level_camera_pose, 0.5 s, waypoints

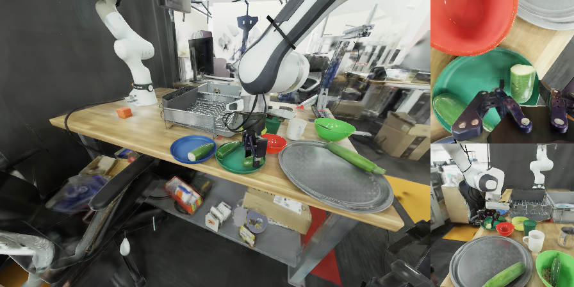R 134 331 403, 5 96 -28, 19 -28 -94, 63. Camera 359, 1 54 84, 100 -2 0
R533583351505596472519472406063

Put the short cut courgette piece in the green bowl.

R534583350505596472519472406022
